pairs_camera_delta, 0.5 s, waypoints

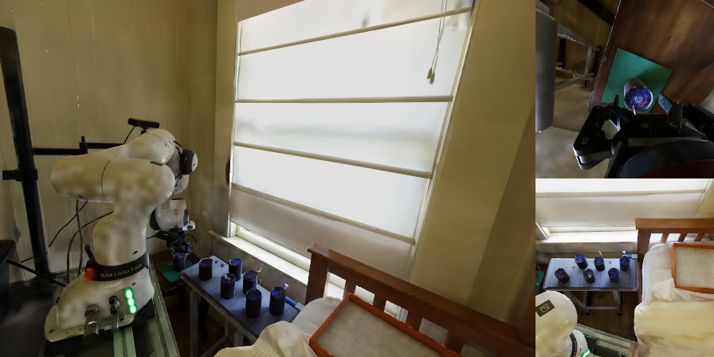R -509 444 1240, -7 97 22, -94 -14 31, 85. Camera 556, 7 -97 -22

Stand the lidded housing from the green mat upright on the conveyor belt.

position x=-3 y=+26 z=+6 rotation rx=+0.0 ry=+0.0 rz=+0.0 grip=-1
